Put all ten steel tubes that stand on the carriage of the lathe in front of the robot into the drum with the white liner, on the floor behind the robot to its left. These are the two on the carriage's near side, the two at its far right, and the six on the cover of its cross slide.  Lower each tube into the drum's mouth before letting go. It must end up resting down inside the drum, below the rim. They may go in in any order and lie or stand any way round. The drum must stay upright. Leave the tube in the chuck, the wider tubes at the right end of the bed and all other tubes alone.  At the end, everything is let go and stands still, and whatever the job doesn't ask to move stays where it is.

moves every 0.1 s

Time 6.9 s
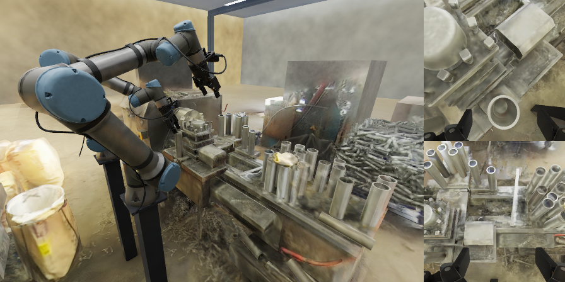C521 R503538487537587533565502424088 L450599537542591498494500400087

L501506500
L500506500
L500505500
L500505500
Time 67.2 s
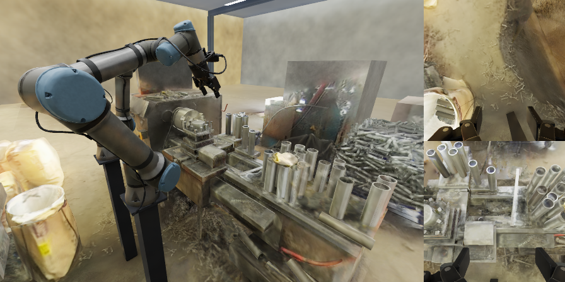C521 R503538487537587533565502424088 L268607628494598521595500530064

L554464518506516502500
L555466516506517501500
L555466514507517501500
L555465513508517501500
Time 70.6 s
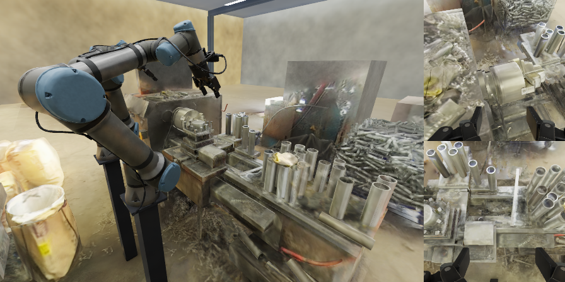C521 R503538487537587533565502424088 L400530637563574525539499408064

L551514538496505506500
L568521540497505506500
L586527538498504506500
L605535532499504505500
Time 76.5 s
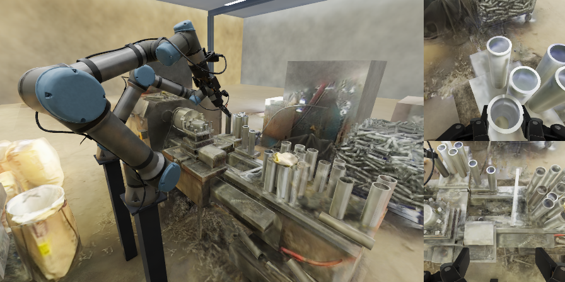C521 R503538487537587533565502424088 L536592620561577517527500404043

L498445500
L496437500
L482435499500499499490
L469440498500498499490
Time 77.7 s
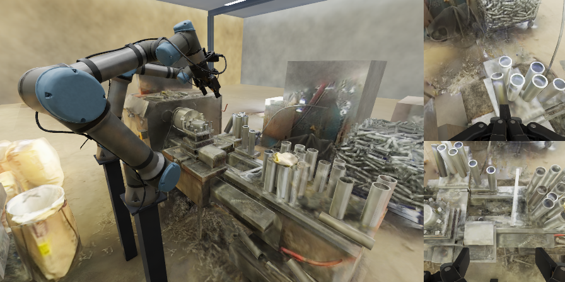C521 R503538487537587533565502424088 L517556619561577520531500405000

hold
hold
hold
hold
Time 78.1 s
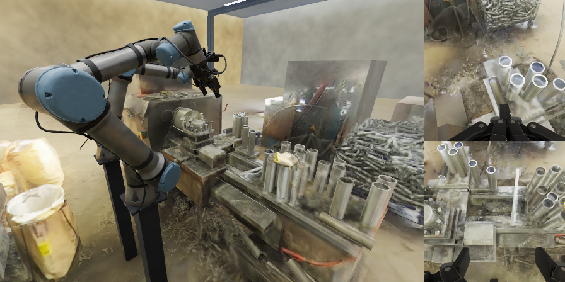C521 R503538487537587533565502424088 L517556619561577520531500405000

hold
hold
L504504500500503500540
L509508499500507500540
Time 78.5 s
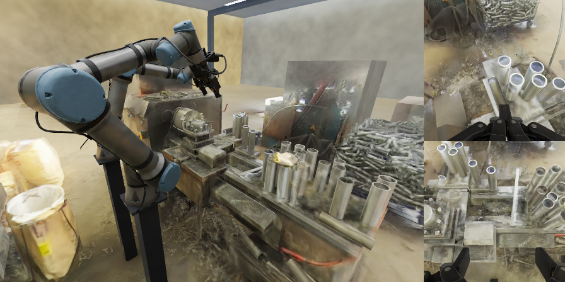C521 R503538487537587533565502424088 L518557619561577518529500404008

L512511500500509500540
L512509500500509500540
L509508500500507500536
L509508500500507500523
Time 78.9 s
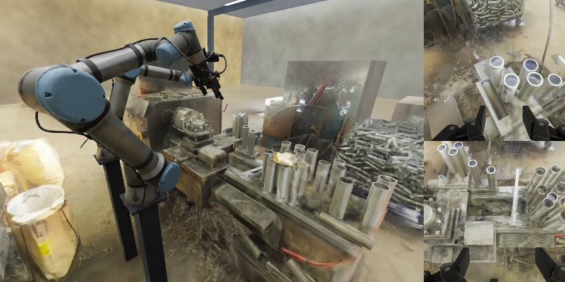C521 R503538487537587533565502424088 L522561618563577511518500402059

L510509500500508500510
L512509500500509500500
L512510500500509500500
L509508501500507499500
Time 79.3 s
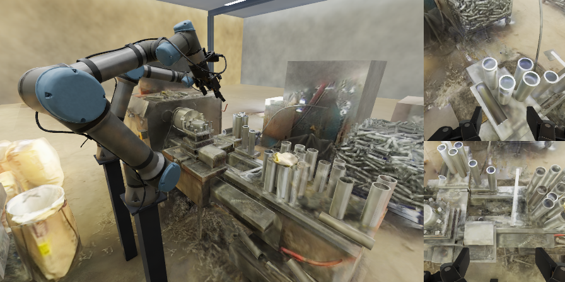C521 R503538487537587533565502424088 L526565618563577504507500400064

L509508501500507499500
L510508500500508500500
L512510499500509500500
L512510500500509500500
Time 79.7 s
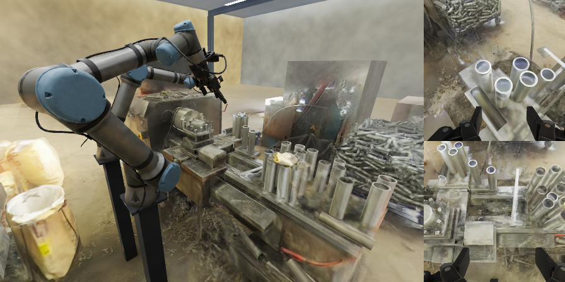C521 R503538487537587533565502424088 L530569617564577498497500400064

L509508500500507500500
L509508501500508500500
L510509500500508500500
L512510500500509500500
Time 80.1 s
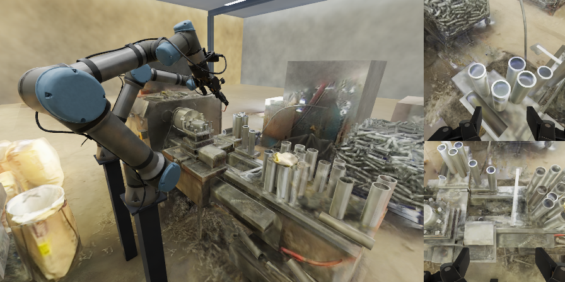C521 R503538487537587533565502424088 L533572617563577491486499401064

L512510500500509500500
L509508500500507500500
L509509500500507500500
L510509500500508500500
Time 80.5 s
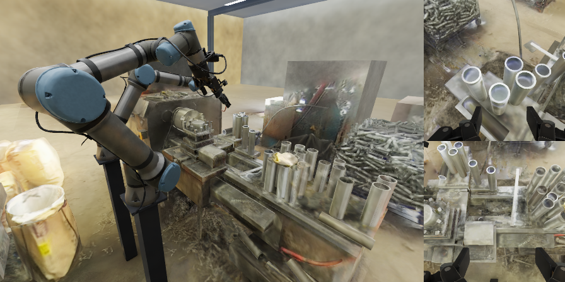C521 R503538487537587533565502424088 L537576617562577485477499403064

L512510499500509500500
L512510500500509499500
L509508500501507500500
L510508500500508500500
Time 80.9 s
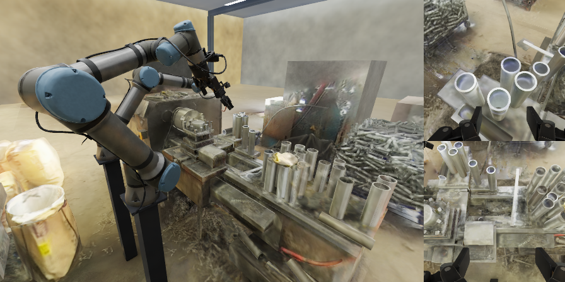C521 R503538487537587533565502424088 L541580617560577478466500406064

L510508500500508500500
L512511499500509499500
L511511500500509500500
L509508500500507500500
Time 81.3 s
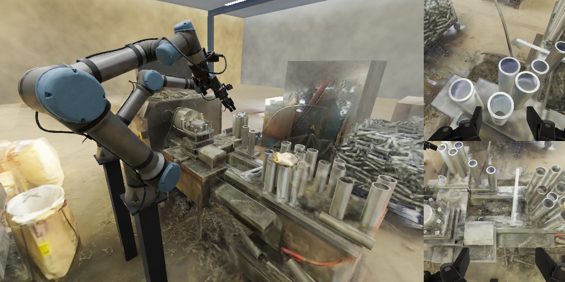C521 R503538487537587533565502424088 L545584616558577472456500410064

L507508499500504500500
L504509498
L504510498
L503511498
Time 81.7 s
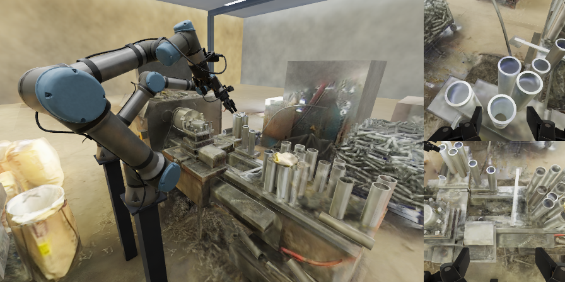C521 R503538487537587533565502424088 L546587616557576470454500411064

L503510499
L503509499
L503508499
L502507499
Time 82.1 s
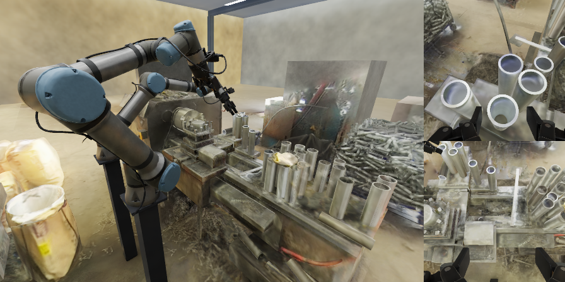C521 R503538487537587533565502424088 L548590615557576470454500411064

L502506499
L502506499
L502506499
L501504499
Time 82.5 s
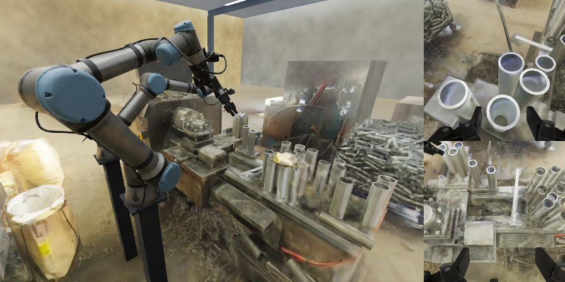C521 R503538487537587533565502424088 L548592615557576470454500411064

L501504499
L501504499
L501504500
L501503500
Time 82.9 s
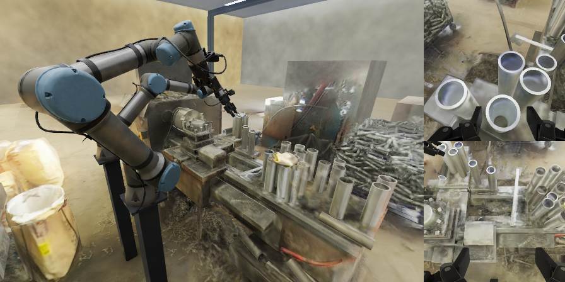C521 R503538487537587533565502424088 L549593615557576470454500411064

L501503500
L501503499
L501503499
L501503500
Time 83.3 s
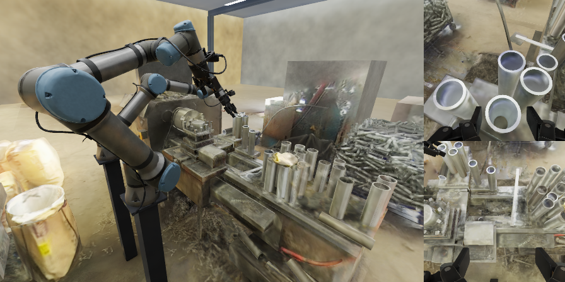C521 R503538487537587533565502424088 L549594614557576470454500411064

L501503500
L501503500
L501502500
L501503500
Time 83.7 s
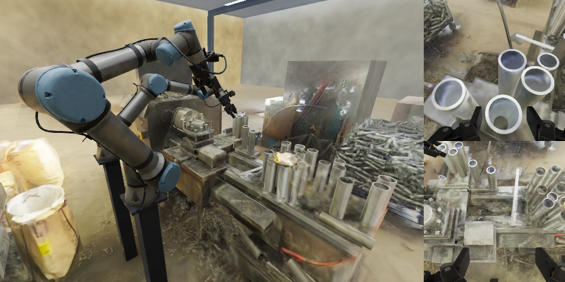C521 R503538487537587533565502424088 L549595614557576470454500411064

L501503499
L501502499
hold
hold
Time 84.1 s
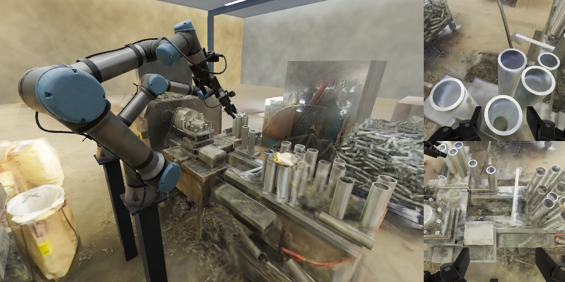C521 R503538487537587533565502424088 L549596614557577470454500411064

hold
hold
L500499500500500500460
L500499500500500500460
L500499500500500500460
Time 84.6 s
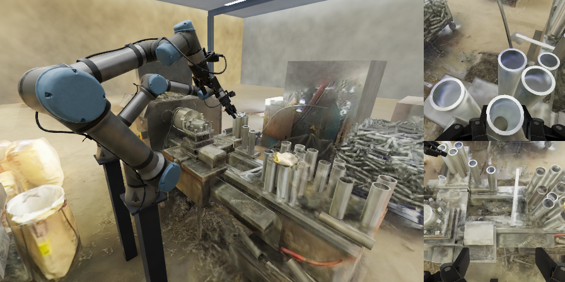C521 R503538487537587533565502424088 L549596614557577470454500411044

L500499500500500500460
L500499500500500500460
L500498500500500500460
L500494501500500500460
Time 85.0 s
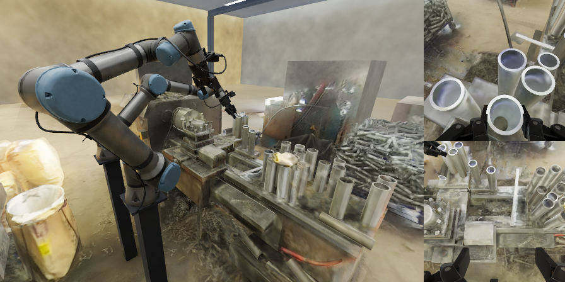C521 R503538487537587533565502424088 L549596614557577470454500411043

L500490501
L500477500
L500465500
L498445500
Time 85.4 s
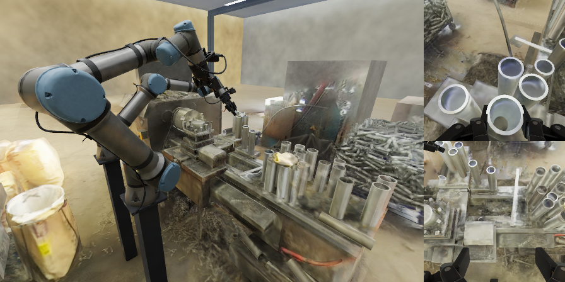C521 R503538487537587533565502424088 L549588614556577470454499411043

L495435500
L480434500501498499490
L467439500501496499490
L453448499500494500490
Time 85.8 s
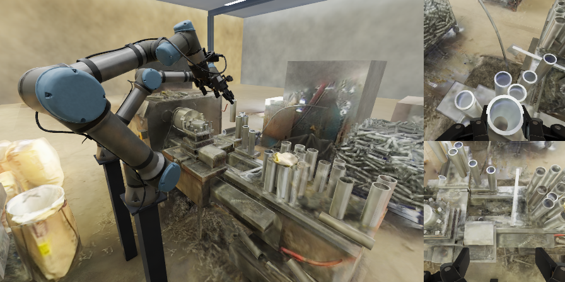C521 R503538487537587533565502424088 L542566614558577472457500410043

L450452499500493500490
L445458499500492500490
L444459499501491499490
L443461499500491499490
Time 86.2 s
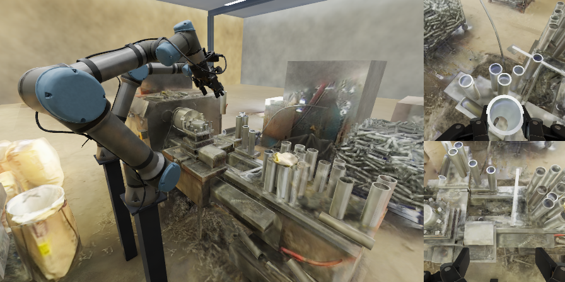C521 R503538487537587533565502424088 L522551613560577478466500406043

L442461499500490499490
L442462499500490500490
L442462498501489500490
L442463499500488500490
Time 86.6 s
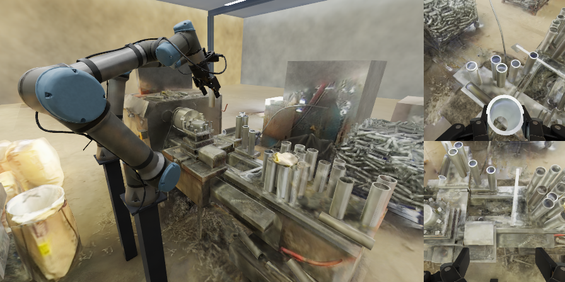C521 R503538487537587533565502424088 L501538613563577486479500402043

L442463499500488500490
L442463499500487500490
L442463498501487500490
L441464498500486500490
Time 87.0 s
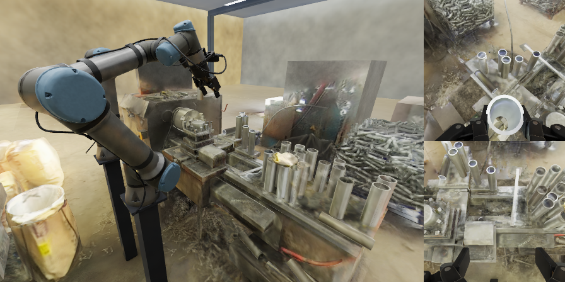C521 R503538487537587533565502424088 L480525613564577497495500400043

L441464498500486500490
L442464498500485499490
L442464498500485499490
L442464499500485500490
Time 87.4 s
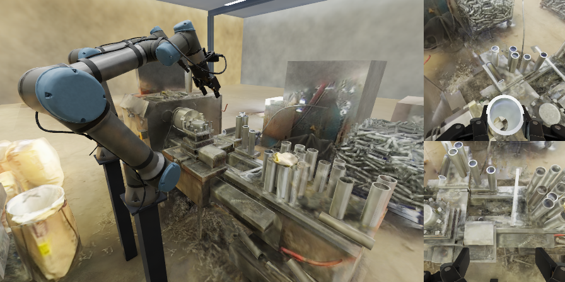C521 R503538487537587533565502424088 L462513612564577507511500401043

L442465499500484500490
L442464499501483500490
L441463498501483500490
L442464498500483500490
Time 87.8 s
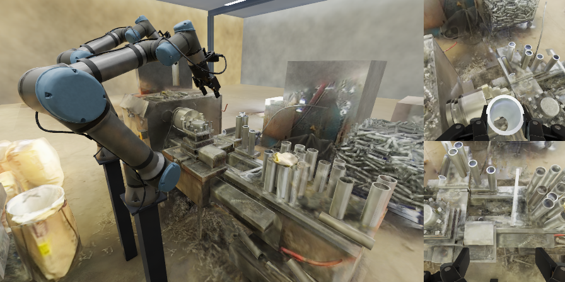C521 R503538487537587533565502424088 L438499612560577522534500406043

L442463498500483500490
L442464498500482500490
L441463498501482500490
L442464498501481499490
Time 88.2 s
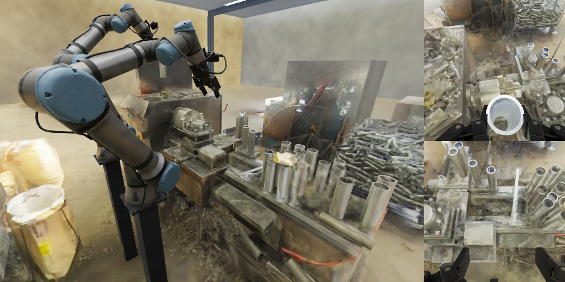C521 R503538487537587533565502424088 L416486611554577535554500416043

L442464498501481500490
L451470498500484500490
L460475499500487500490
L479487499500493499490
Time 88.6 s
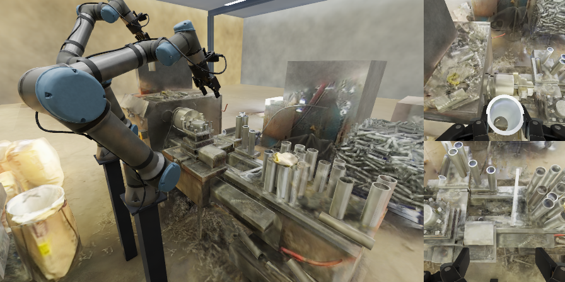C521 R503538487537587533565502424088 L400476611546577544570500428043

L492493499
hold
hold
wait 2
L498501504
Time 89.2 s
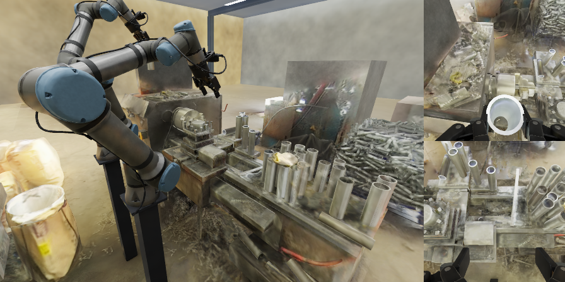C521 R503538487537587533565502424088 L399475611546577545571500429043

L491505515499497501490
L481512531498492501490
L468520549497486502490
L454527562496482501490
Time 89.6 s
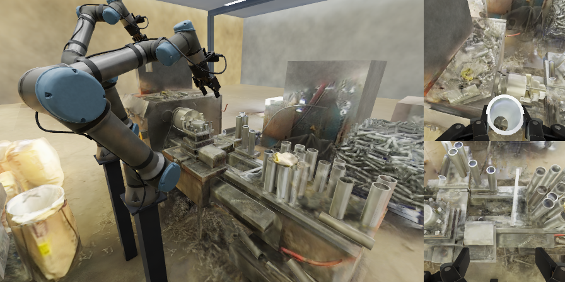C521 R503538487537587533565502424088 L391479623539578548578499438043

L438533570494479501490
L420540575493475501490
L403547574493472501490
L386553569492469501490
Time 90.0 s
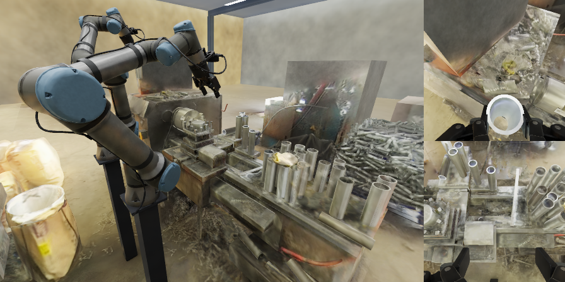C521 R503538487537587533565502424088 L360494650522583552594496466043

L370559558492467500490
L413539533494479500490
L404543522494478500490
L385551513493474499490
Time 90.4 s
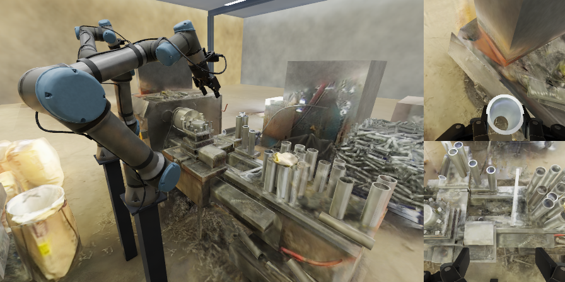C521 R503538487537587533565502424088 L330508663509586550600495491043

L396546510494476499490
L397548495494476499490
L384556479494473498490
L396550479494476499490
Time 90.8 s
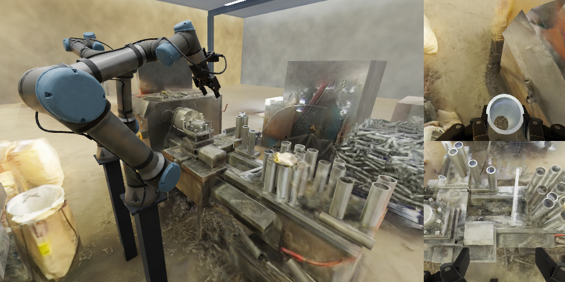C521 R503538487537587533565502424088 L279531661491591541595495532043

L402550466494476498490
L395557450494473497490
L406550452494476497490
L419549444495477497490
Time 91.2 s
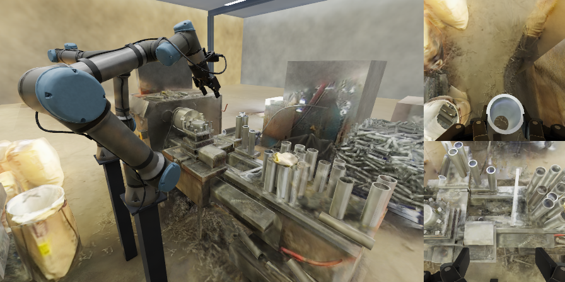C521 R503538487537587533565502424088 L246548646483594531581495559043

L418555428495475497490
L428549434495478497490
L442545432496480496490
L445549421496477496490
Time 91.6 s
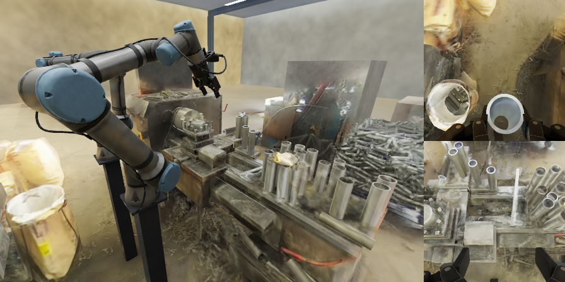C521 R503538487537587533565502424088 L221566622480596520561496579043

L433565389494469495490
L452558397495473495490
L466551406496477495490
L478543418497480496490
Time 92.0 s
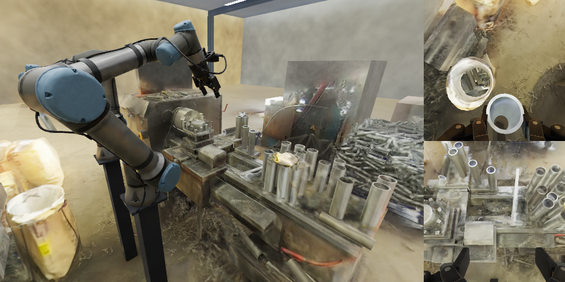C521 R503538487537587533565502424088 L203586585481598508531499595043

L487535433498484497490
L493526451498488497490
L497516471499493498490
L500508487499497499490
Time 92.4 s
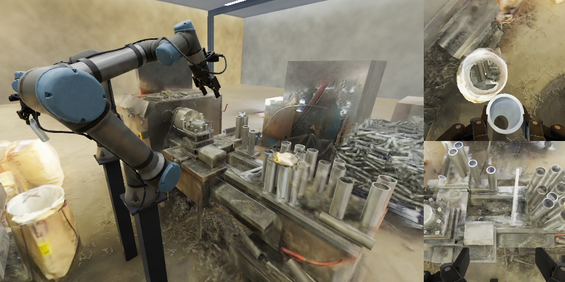C521 R503538487537587533565502424088 L200594568483598503518500598043

L501503497
hold
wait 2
L497503499
L488513496
